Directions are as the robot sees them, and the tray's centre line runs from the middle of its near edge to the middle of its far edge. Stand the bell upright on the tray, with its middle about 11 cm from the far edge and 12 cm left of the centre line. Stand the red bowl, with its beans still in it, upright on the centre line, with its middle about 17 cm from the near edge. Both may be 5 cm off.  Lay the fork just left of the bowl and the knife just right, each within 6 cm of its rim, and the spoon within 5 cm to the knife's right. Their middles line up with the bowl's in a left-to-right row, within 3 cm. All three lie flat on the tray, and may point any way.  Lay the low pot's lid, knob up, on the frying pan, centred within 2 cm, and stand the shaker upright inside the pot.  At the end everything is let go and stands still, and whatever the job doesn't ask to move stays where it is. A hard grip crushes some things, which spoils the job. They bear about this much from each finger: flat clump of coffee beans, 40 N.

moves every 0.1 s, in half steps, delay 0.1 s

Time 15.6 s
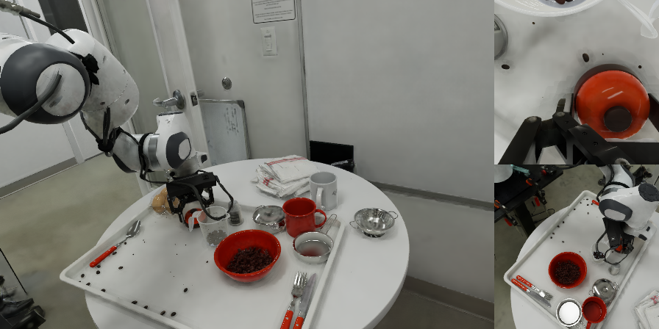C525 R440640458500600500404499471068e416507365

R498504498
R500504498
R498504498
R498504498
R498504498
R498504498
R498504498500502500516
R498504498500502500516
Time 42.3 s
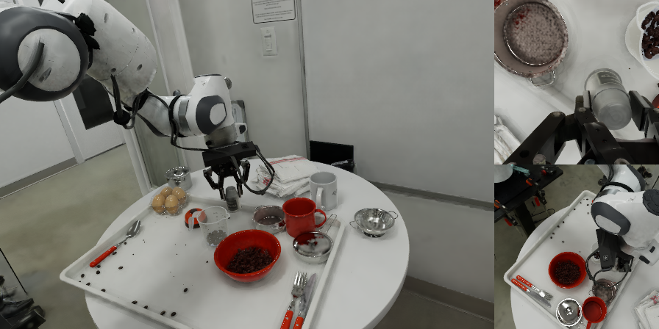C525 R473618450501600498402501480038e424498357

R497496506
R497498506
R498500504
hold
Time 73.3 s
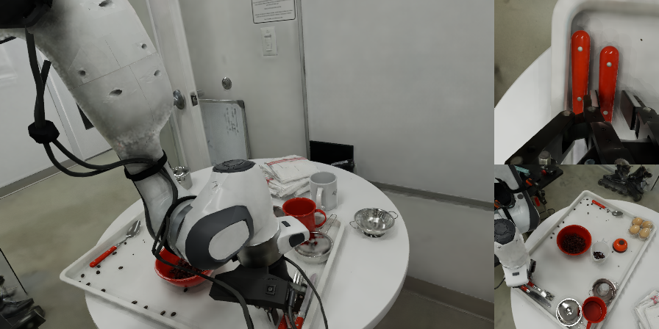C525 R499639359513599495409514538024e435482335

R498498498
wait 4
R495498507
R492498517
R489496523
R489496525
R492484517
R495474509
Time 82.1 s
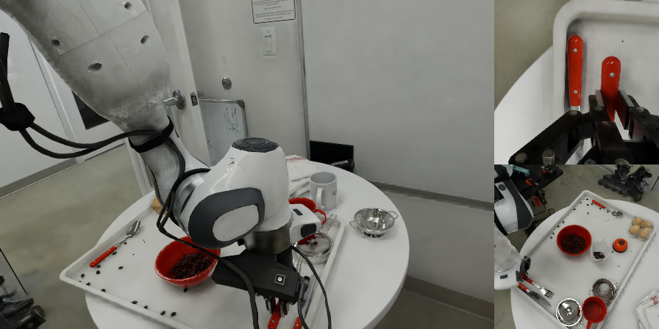C525 R497630358500600500408500540014e436474323

R446472512
R430462514
R422458515
R413452518500502498490
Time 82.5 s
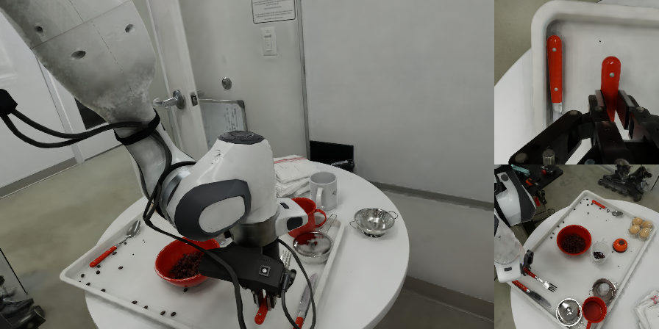C525 R489626361499600500408499539014e433470323

R432462512
R432462514
R428462516500504496490
R419460521500504496490
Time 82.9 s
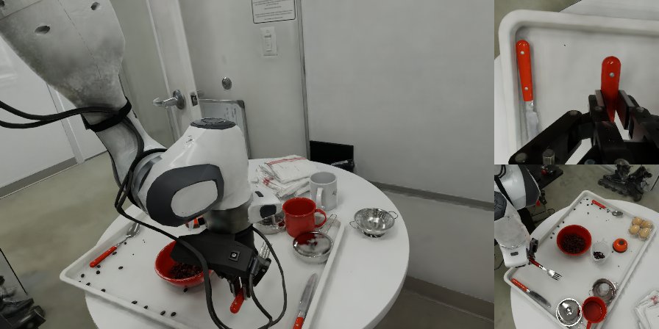C525 R479621363498600499408498540014e426464324

R435468519503504494490
R433472523503504494490
R429476526503504494490
R420478531502504496490
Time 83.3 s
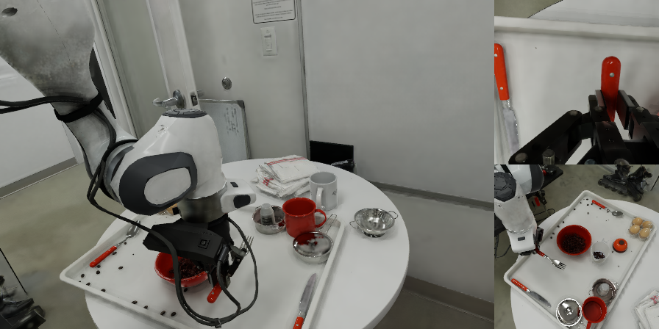C525 R468617367498600499409499541014e420459325

R439482527
R436484531502504496490
R435488537503504494490
R425492544505504494490
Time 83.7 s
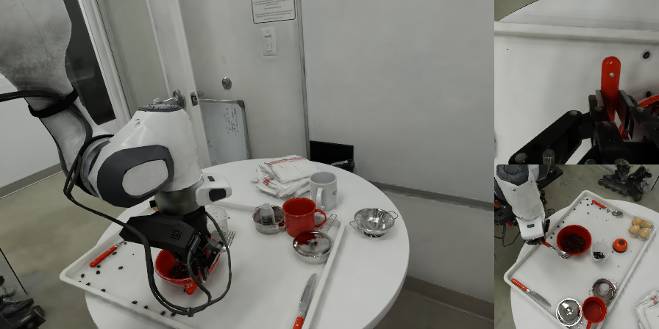C525 R458615372498600498409499541014e415457326

R442494534505502494490
R440496535502502496490
R437496537502504496490
R429496544502504496490
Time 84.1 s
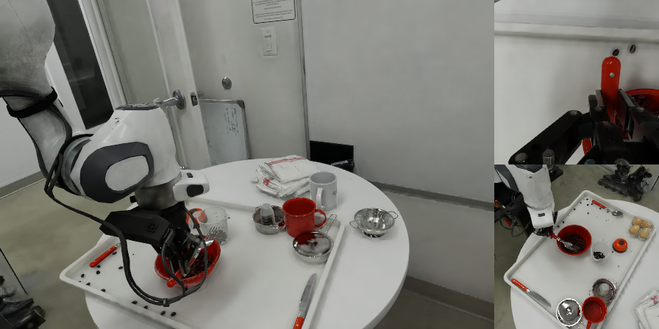C525 R448615377498600498409499542014e410456329

R446496536505504494490
R443498540505502494490
R443502542504504496490
R436506549502504496490
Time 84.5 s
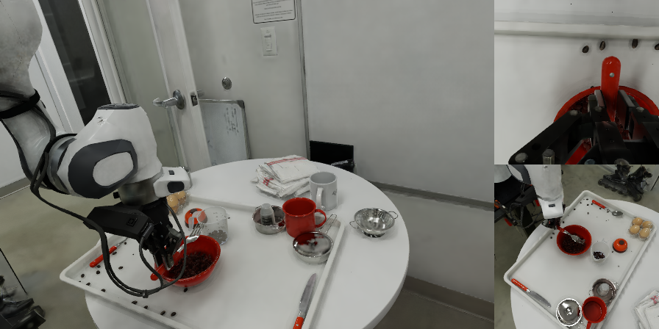C525 R438615383498600498410499543014e406455332

R451506541
R450512547
R450520551
R447528560502504496490
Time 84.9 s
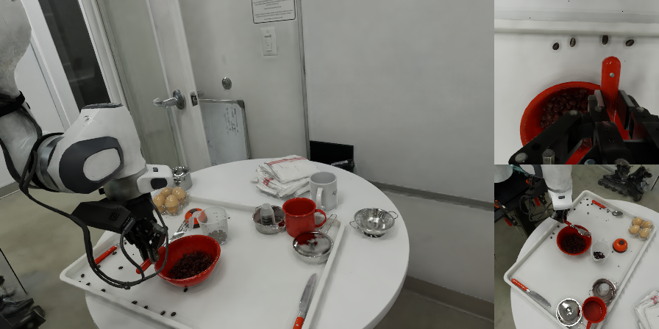C525 R428615389498600498410499543014e403456335

R462526552
R463536558
R463542562
R458548570504502496490
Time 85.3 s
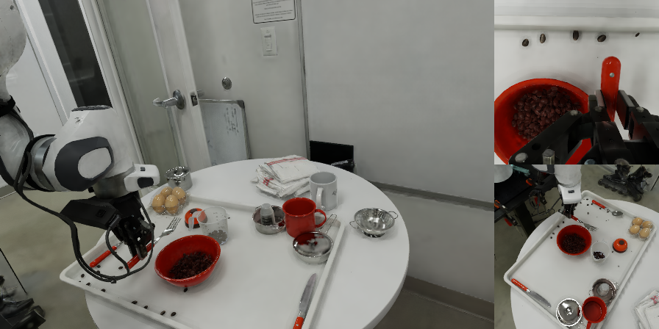C525 R420617396498600498410499544014e400458340

R469542557
R472554553
R478562550
R487556541
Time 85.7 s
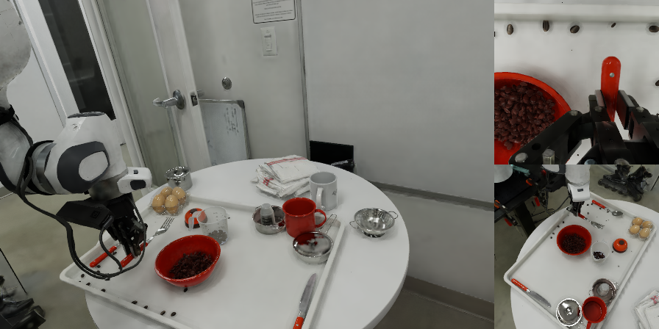C525 R413622403498600499410499544014e398462346

R492564535
R497564528
R501564524
R506552521
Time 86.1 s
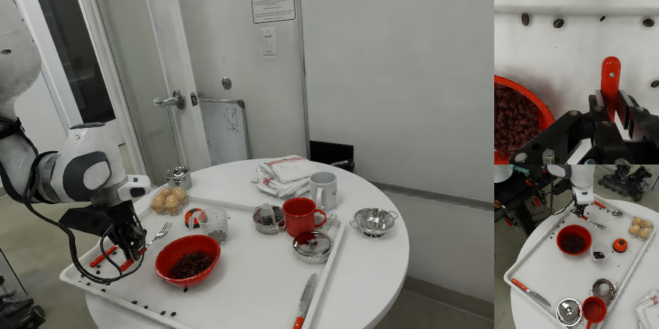C525 R410629405498600499410499544014e398467351

R508546517
R508542515
R509538513
R509538513
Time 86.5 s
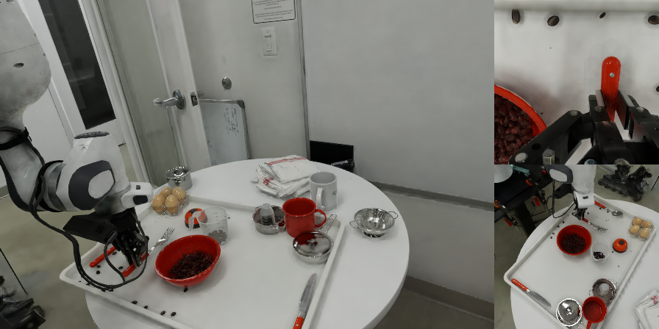C525 R410633406498600499411499545014e399471355

R509536513
R509536513
R507536511
R507530511
